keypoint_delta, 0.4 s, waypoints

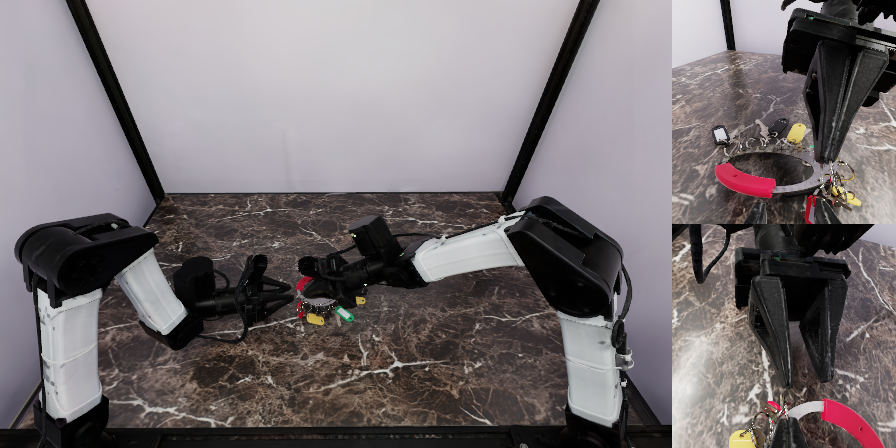R -55 574 443, -87 50 -1, -11 -18 98, 2. L -109 589 454, 95 15 27, 28 -5 -96, 27. Camera 656, 0 65 76, 100 0 0

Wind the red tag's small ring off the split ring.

R485491507497495522500496513 L490495501499503496505500488
